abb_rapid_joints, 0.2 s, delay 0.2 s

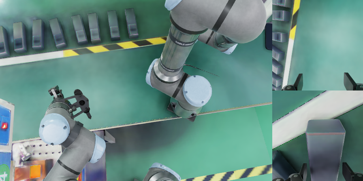R joints -4 -81 146 -180 -86 -190, 123 -705 39, 5 -42 -91, 99 11 0, 63. L joints -96 -82 -131 -28 73 118, 457 0 205, 42 -33 -84, -66 52 -54, 70. Camera 107 63 1045, 12 -25 -96, -90 -44 0
T_ROB_R: MoveAbsJ [-3.8,-80.6,145.8,-180.1,-85.8,-189.7], vmax, fine, tool0;
T_ROB_R: g_MoveTo 62.8;
T_ROB_L: MoveAbsJ [-96.0,-82.5,-130.9,-28.3,73.3,117.8], vmax, fine, tool0;
T_ROB_L: g_MoveTo 69.7;

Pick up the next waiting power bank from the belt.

T_ROB_R: MoveAbsJ [-3.8,-78.4,146.2,-182.7,-85.8,-189.7], vmax, fine, tool0;
T_ROB_R: g_MoveTo 62.0;
T_ROB_L: g_MoveTo 70.2;
